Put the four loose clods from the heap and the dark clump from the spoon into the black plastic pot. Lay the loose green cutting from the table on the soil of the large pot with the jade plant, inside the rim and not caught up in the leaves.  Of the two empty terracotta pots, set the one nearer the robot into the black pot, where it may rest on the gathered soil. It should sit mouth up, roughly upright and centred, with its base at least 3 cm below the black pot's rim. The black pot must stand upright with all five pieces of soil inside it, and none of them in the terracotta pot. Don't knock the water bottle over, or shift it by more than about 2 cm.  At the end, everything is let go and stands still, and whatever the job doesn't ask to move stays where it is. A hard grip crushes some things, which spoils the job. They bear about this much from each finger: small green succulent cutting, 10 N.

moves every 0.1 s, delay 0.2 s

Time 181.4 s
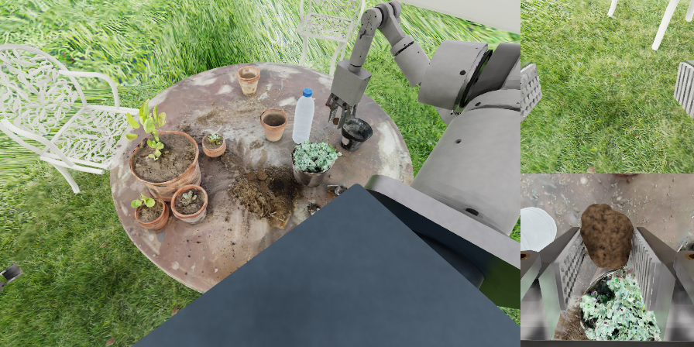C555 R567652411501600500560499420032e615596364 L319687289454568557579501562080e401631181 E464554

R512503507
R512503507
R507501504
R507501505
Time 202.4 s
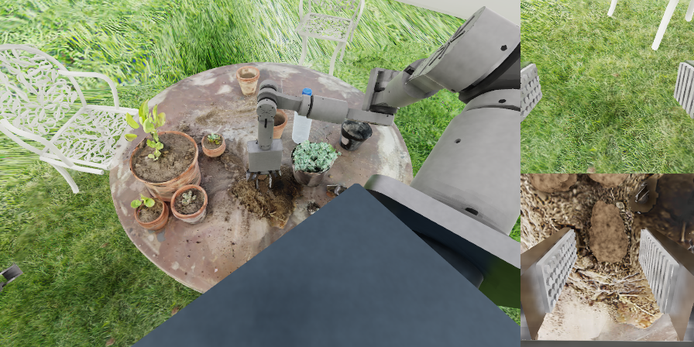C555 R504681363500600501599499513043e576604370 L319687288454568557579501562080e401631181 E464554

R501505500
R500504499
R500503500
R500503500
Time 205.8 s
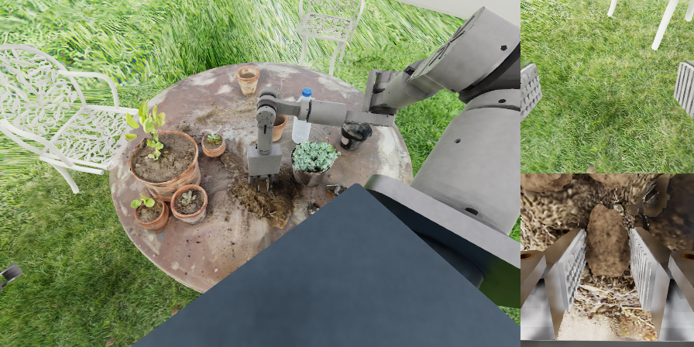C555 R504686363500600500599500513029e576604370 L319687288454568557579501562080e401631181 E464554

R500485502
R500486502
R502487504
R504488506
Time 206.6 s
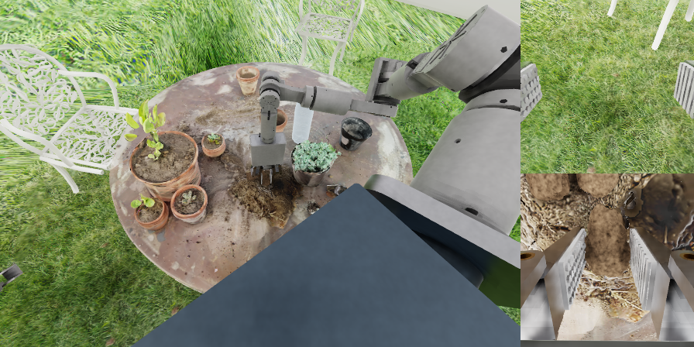C555 R507676365501600500599499513029e578600375 L319687288454568557579501562080e401631181 E464554

R505488508e506485511
R504493506
R504494505
R505491507
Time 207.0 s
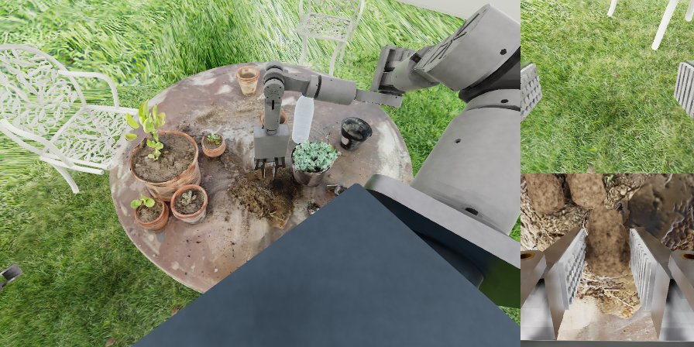C555 R509672368501600500599499513029e580595378 L319687288454568557579501562080e401631181 E464554

R506490509
R506490509
R507490508
R507490509e508485509
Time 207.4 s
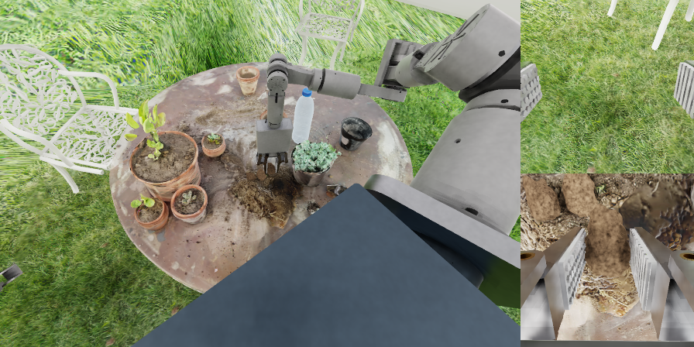C555 R511668371501600500599499512029e582592380 L319687288454568557579501562080e401631181 E464554

R506490509e508484509
R504493506
R505494506
R506492507
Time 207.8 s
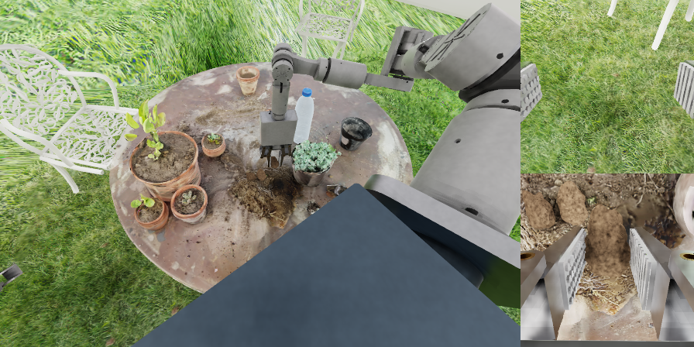C555 R513664374501600500599499513029e584587383 L319687288454568557579501562080e401631181 E464554

R507490509
R507490509
R508491509
R508491509e509484506
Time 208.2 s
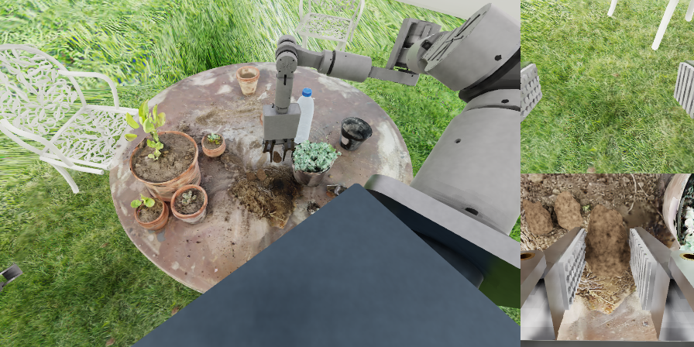C555 R515661377501600500599499513029e587583385 L319687288454568557579501562080e401631181 E464554

R508491509e509482506
R505494506
R505495506
R508494508
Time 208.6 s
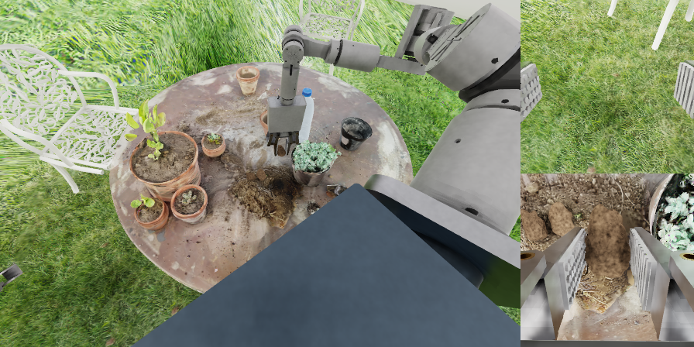C555 R518657381501600501599499512029e590578387 L319687288454568557579501562080e401631181 E464554

R510493510
R510493509
R509494509
R510494509
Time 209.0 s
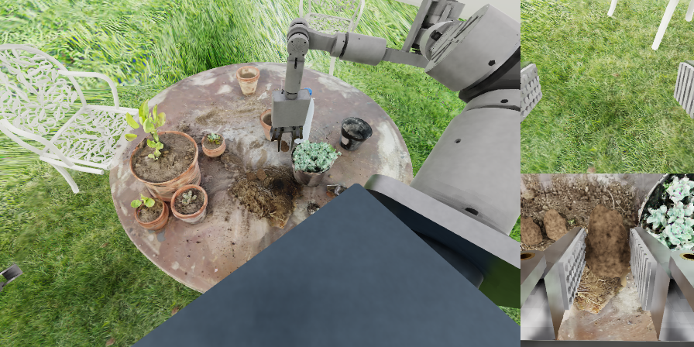C555 R522654384501600500599499513029e593573388 L319687288454568557579501562080e401631181 E464554

R510493509e511483503
R506496506e507486503
R508497507
R510497508
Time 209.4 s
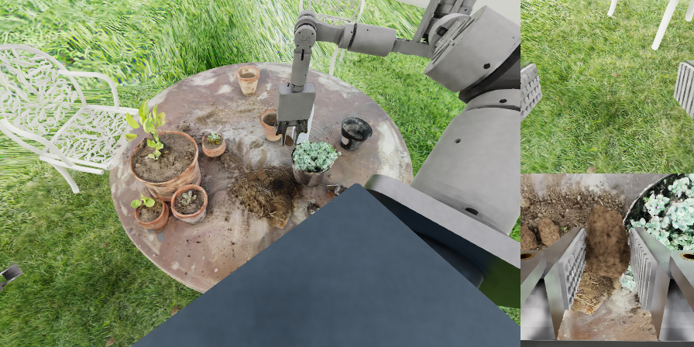C555 R525652387501600501599499512029e597569388 L319687288454568557579501562080e401631181 E464554

R512496509
R511496509
R511497509
R512497509
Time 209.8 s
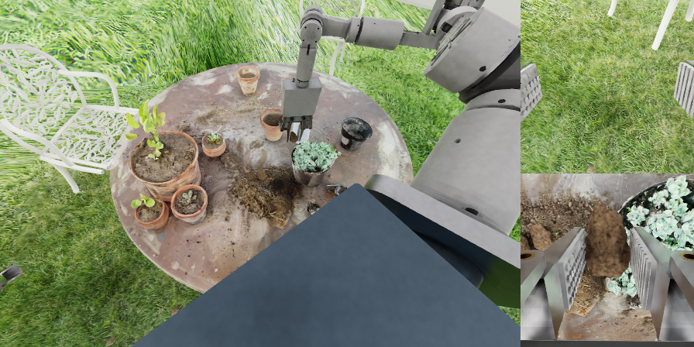C555 R528650390501600500599499513029e600565389 L319687288454568557579501562080e401631181 E464554

R512496509
R508498506
R508499506
R510499507e509486499
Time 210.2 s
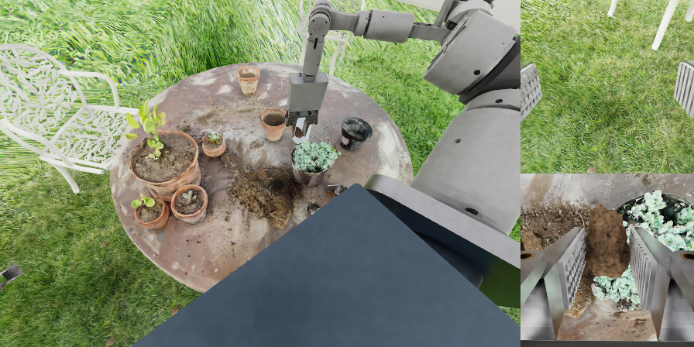C555 R532649394501600501599499513029e604560388 L319687288454568557579501562080e401631181 E464554

R513500509e511484498
R513500509
R513499508
R513499508
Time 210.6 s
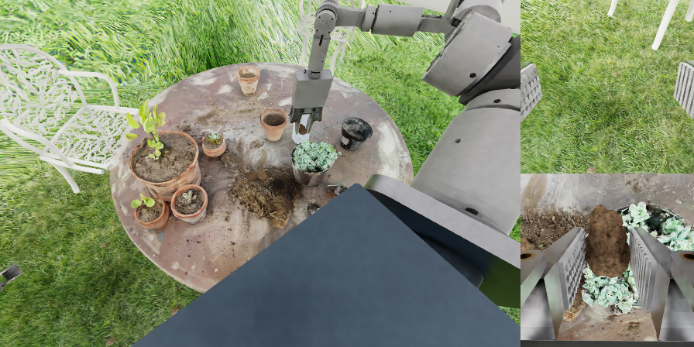C555 R536649397500600500599499513029e607556388 L319687288454568557579501562080e401631181 E464554

R513500509
R509500505
R509500505
R511501507
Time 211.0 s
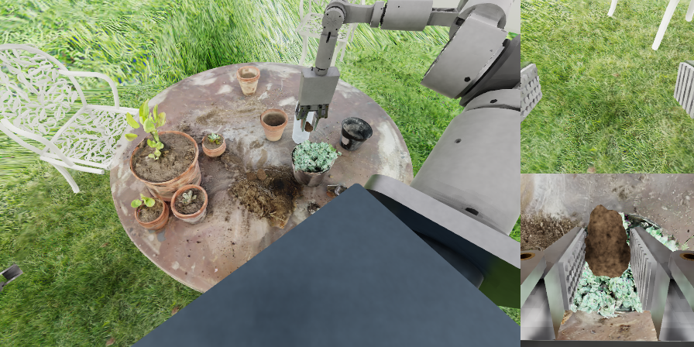C555 R541649400501600500599499513029e610552387 L319687288454568557579501562080e401631181 E464554

R513501508
R513501507
R514501507
R514501508
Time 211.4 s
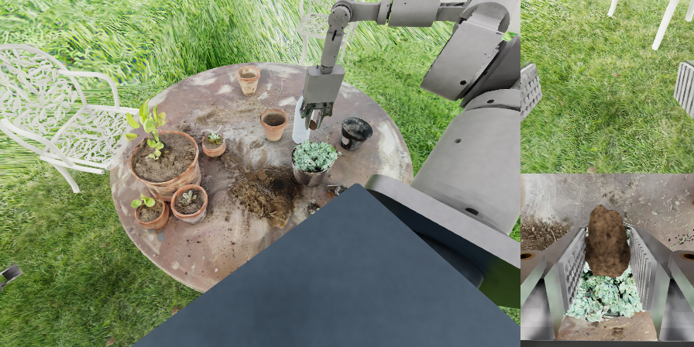C555 R545649403501600500599499513029e613548386 L319687288454568557579501562080e401631181 E464554

R514501508
R509501505
R509501504
R511502505
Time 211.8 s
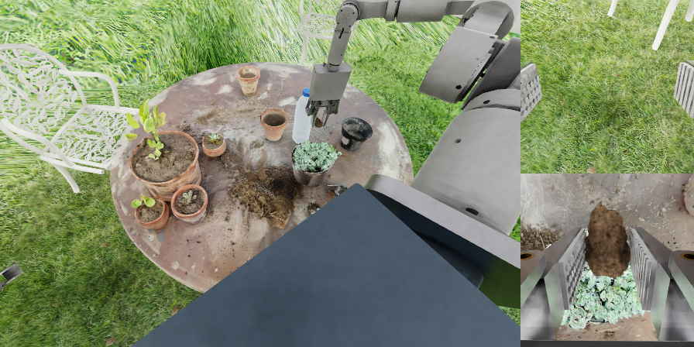C555 R550649406501600500599499513029e615544385 L319687288454568557579501562080e401631181 E464554

R514502507
R514502507
R514502507
R514502507
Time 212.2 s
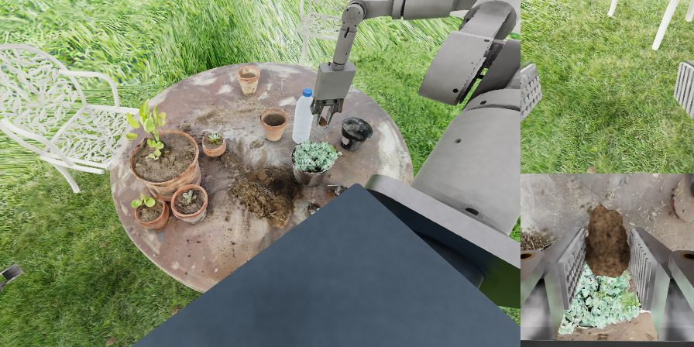C555 R554650409501600500599499513029e617541384 L319687288454568557579501562080e401631181 E464554

R514502507
R509502504
R509502504
R511502505
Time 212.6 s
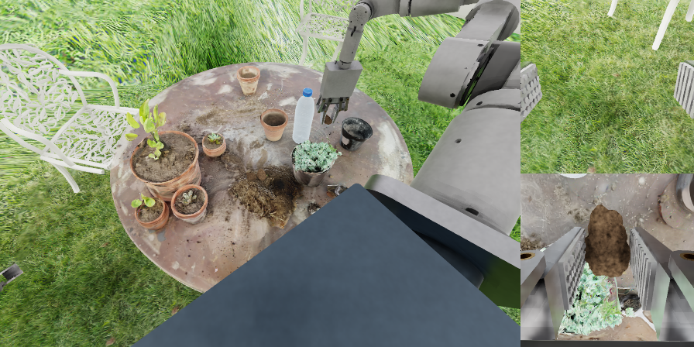C555 R559651412501600500599499513029e618537384 L319687288454568557579501562080e401631181 E464554

R514503506500501500500
R515503506
R515503506
R514503506
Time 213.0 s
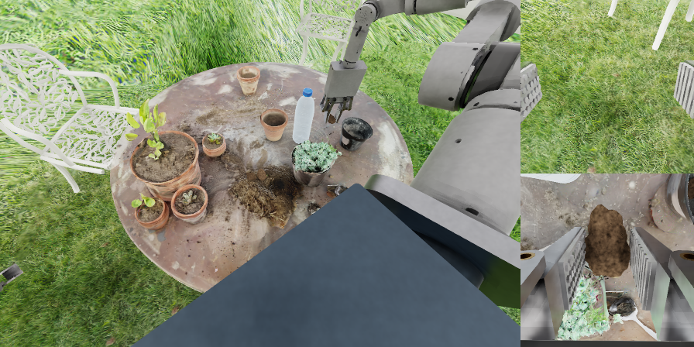C555 R563652414500600500599500512029e619533383 L319687288454568557579501562080e401631181 E464554

R514503506
R510502504
R510502503
R511503505
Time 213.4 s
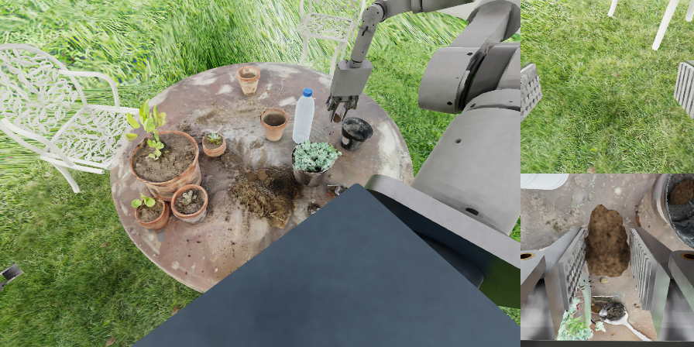C555 R569653417500600500599500512029e619529383 L319687288454568557579501562080e401631181 E464554

R514504505
R514504505
R514503505
R514503506
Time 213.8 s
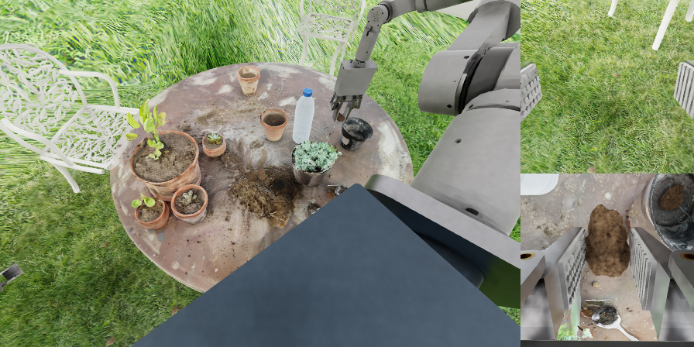C555 R572654419500600500599500512029e618528383 L319687288454568557579501562080e401631181 E464554

R514504506
R509503503
R509502503
R511503505
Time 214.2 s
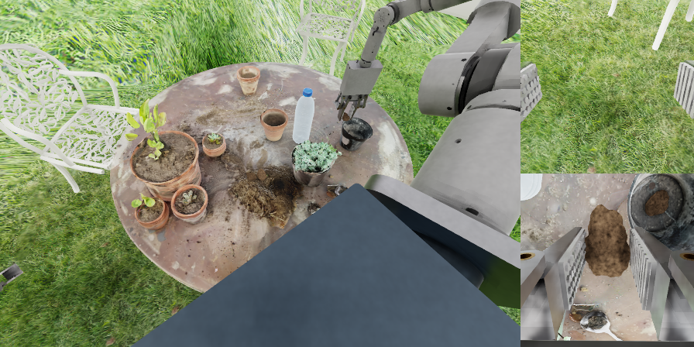C555 R577655421500600500599500512029e618526382 L319687288454568557579501562080e401631181 E464554

R514504505
R513504505
R514504505
R512503505
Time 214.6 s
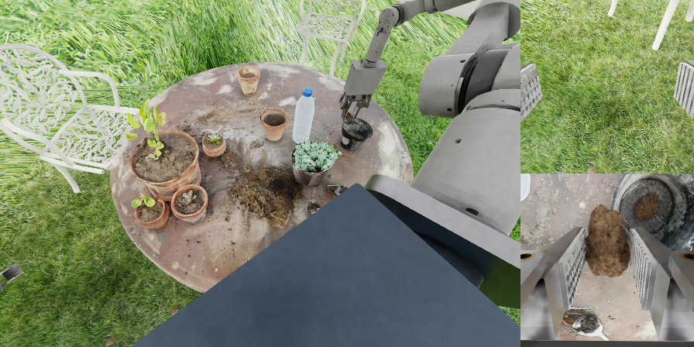C555 R582656423500600500599500512029e618526382 L319687288454568557579501562080e401631181 E464554

R511503504
R509503504
R508503503
R507503503
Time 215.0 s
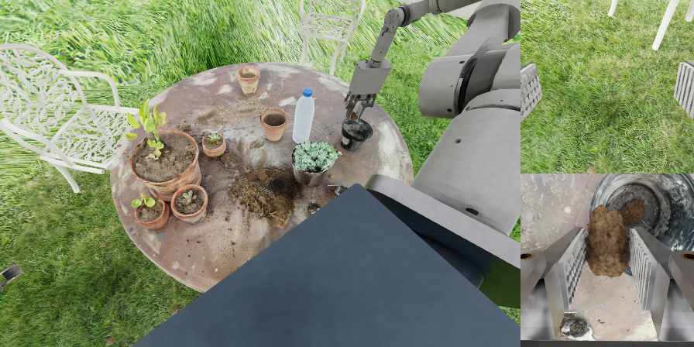C555 R586658426500600501599500512029e619526382 L319687288454568557579501562080e401631181 E464554

R507503503
R506503503
R505503502
R504503502
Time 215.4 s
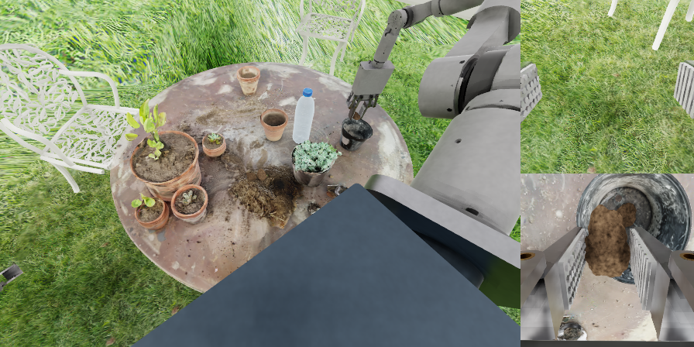C555 R589659427500600500599500512029e620528381 L319687288454568557579501562080e401631181 E464554

R504502502
R504502502
R504502502
R503502501
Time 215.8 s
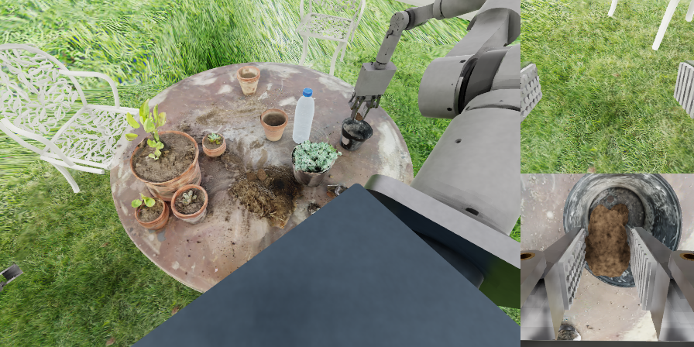C555 R592660428501600500599499512029e621530381 L319687288454568557579501562080e401631181 E464554

R503501501
R503501501
R504501502
R504502502
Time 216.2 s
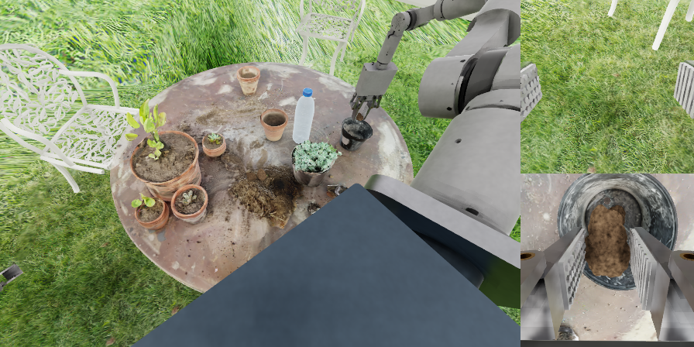C555 R593661428501600500599499512029e622531381 L319687288454568557579501562080e401631181 E464554

R503502501
R503502501
R503501502
R503501502
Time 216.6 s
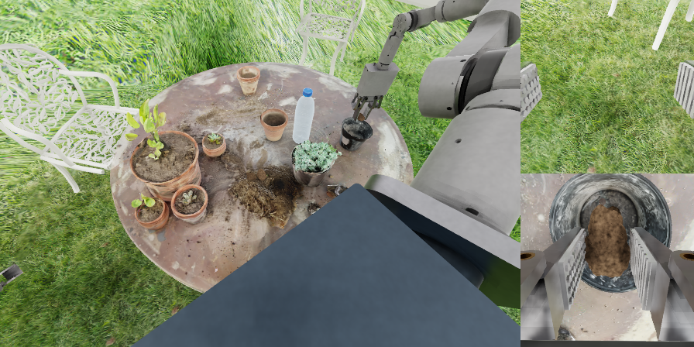C555 R595662429501600500599499512029e622532380 L319687288454568557579501562080e401631181 E464554

R502501501
hold
hold
hold
